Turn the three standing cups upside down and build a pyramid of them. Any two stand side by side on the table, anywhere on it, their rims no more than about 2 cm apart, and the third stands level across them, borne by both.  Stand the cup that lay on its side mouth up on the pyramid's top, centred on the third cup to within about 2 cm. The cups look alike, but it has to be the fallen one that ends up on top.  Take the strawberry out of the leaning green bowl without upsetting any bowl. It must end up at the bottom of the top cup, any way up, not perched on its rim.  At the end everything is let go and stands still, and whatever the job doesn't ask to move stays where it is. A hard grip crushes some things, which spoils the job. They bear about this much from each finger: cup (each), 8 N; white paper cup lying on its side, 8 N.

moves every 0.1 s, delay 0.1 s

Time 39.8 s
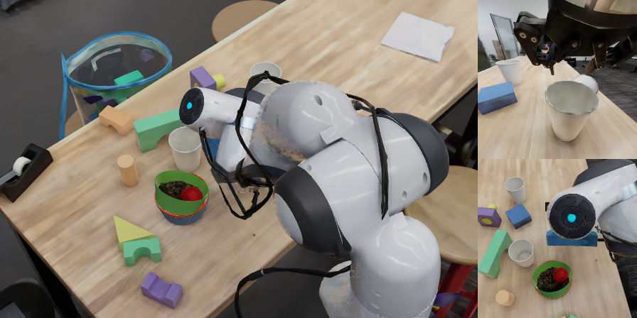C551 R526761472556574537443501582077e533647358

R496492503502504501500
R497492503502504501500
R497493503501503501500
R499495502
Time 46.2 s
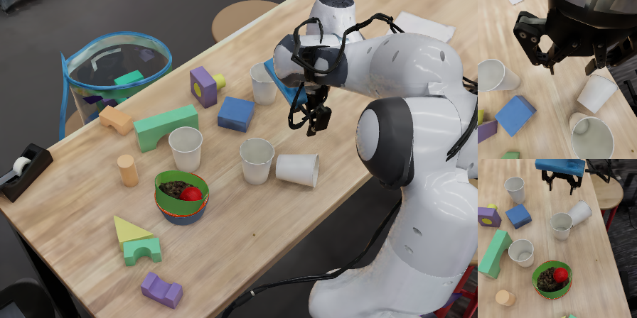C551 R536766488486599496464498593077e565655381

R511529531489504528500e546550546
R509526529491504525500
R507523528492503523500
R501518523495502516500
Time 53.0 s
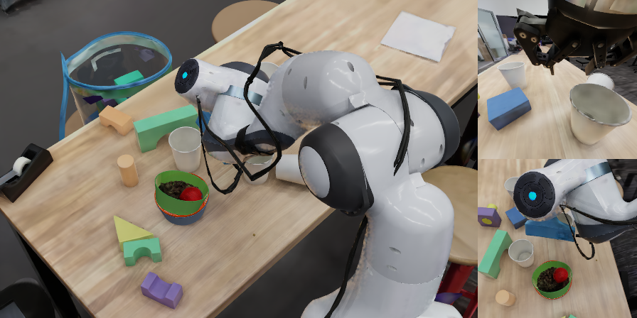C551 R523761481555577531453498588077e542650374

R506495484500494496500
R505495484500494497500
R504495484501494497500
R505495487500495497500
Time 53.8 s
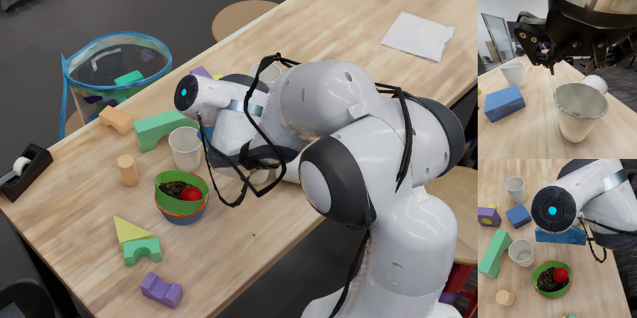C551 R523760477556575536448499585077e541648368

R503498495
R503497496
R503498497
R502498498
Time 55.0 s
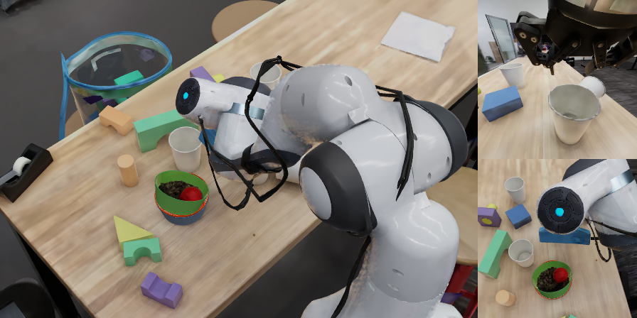C551 R524759475556574537446499584077e541647366

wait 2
R494510499
R488519498
R482521494
R479519491
R480512491
R481506491502503499500
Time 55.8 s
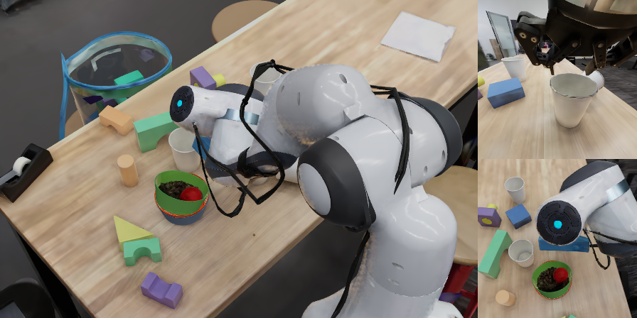C551 R519765473555575536445500583077e540648368

R486502493502503499500
R490501495502503499500
R494504497501503499500
R497507499501504499500
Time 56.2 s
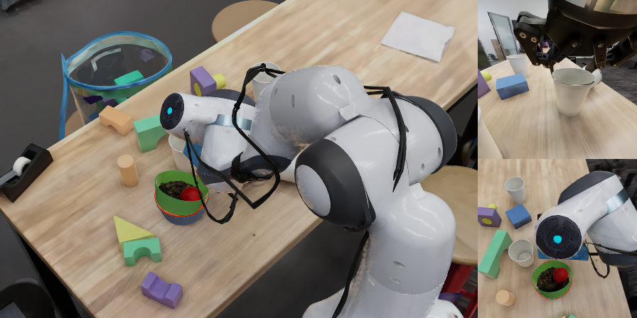C551 R515766471554575537444500583077e540649368

R499510499501504499500
R498513499501503499500
R498512499501503499500
R498512499500503499500
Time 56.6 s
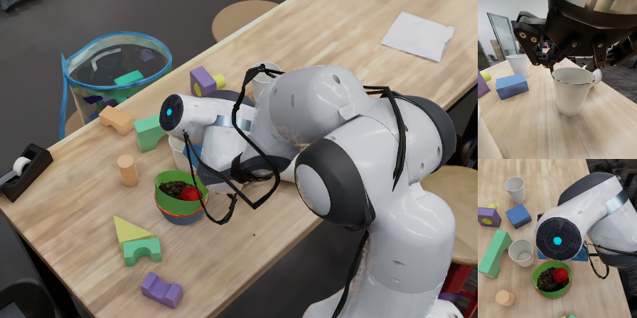C551 R515766471555575537445499583077e539649369

R498511499500503499500
R498510499
R498510499
R498510499
R499491500
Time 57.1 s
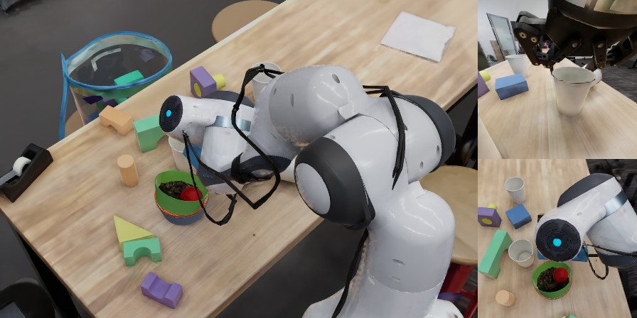C551 R515766471555575537445499584077e539649369

R500471501
R501471501
R501473501
R503478500
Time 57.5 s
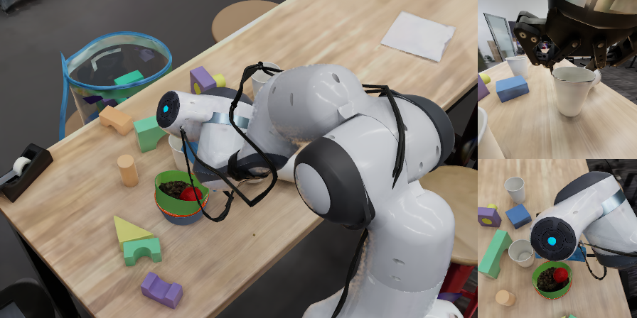C551 R515764471556575536447499585077e539649369

R503484498
R503486498
R503487498
R503488499
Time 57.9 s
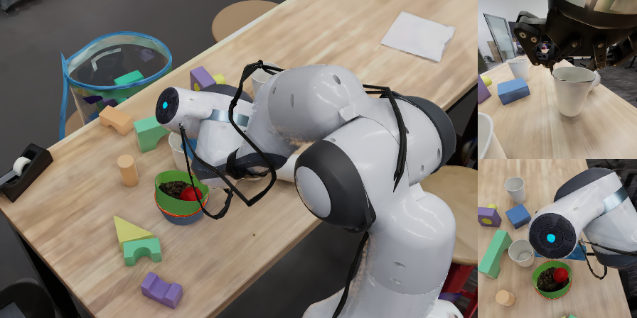C551 R515762471556575536447499585077e539648368

R503491499
R502495500
hold
hold
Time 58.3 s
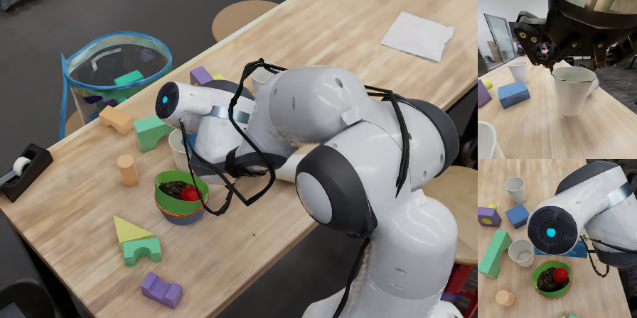C551 R515759471556574536447499585077e539648366

R500503499
R500503499
R500503499
R500503499
R500503499
R500502499
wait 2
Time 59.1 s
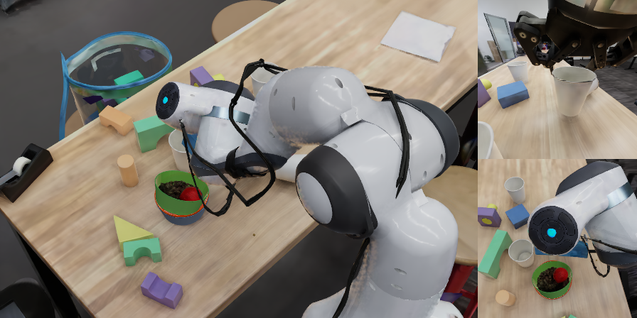C551 R516759471556574536447500585077e539648365

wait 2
R502499505497500505500
R505497509494500509500
R509493516491499515500
R513487523490499519500
R515487526489499521500
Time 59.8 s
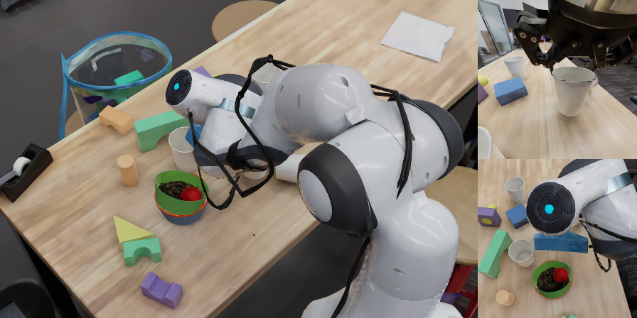C551 R517760471550582529448502586077e541647365

R515489527489498522500
R513495526489498522500
R512499526489498522500
R511505526488498522500
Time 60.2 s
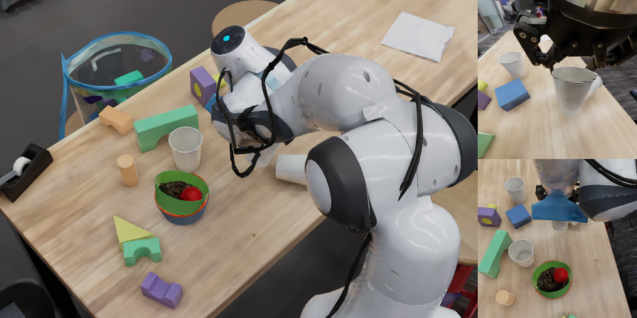C551 R522758477530594517449501586077e544647366

R510510528488498522500
R510516530488499523500
R511519531487499523500
R512520530486499522500
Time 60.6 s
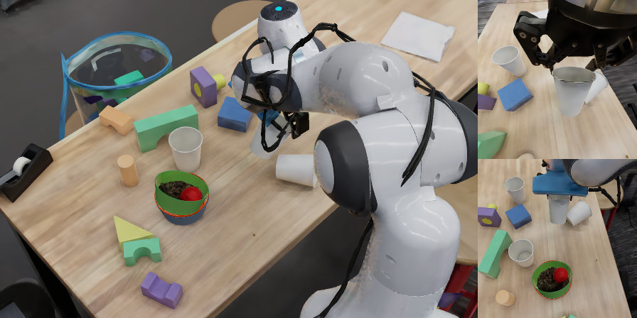C551 R526761482507600505448499585077e548649371

R512519529485499522500
R512520529485499522500
R512520530485499523500
R513527530485499523500
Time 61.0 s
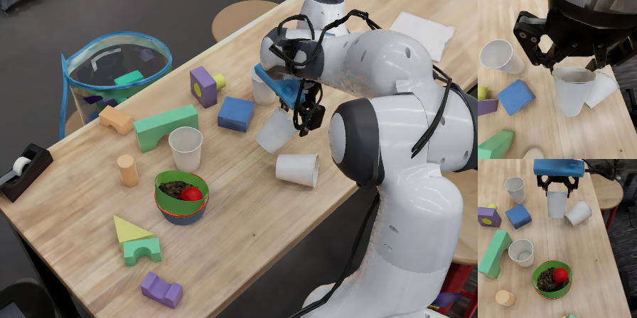C551 R530766487484598491448499586077e555655383

R513534530485499523500
R512538528486499521500
R510539527487500519500
R506533522491500513500e515547541
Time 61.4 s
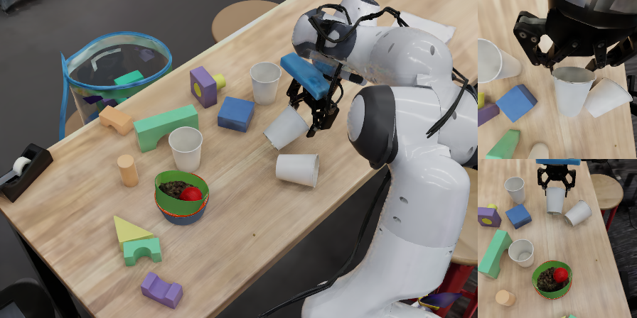C551 R535775493463590478448499585077e564666397

R502526518495500507500e506535529
R500516513497499502500
R499507508
R500502505498499499512
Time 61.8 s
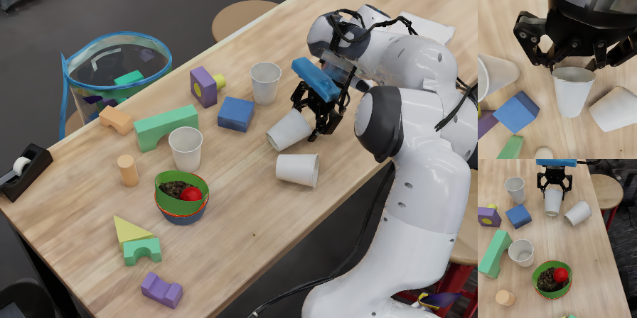C551 R535783497454585474448498586077e569675405

R502501503498499498512
R504502502498500498509
R505504502
R505504501
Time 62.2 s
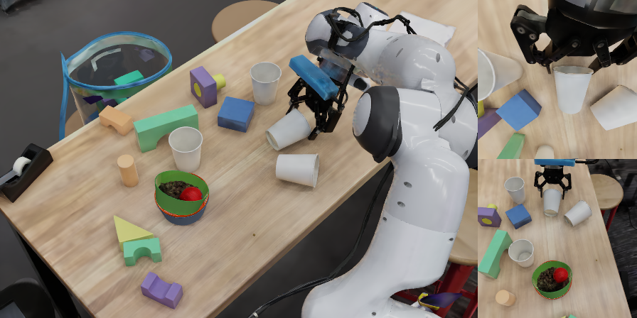C551 R535782498454585474448498585089e569676405

R504504502
R502503502
R500502501
hold
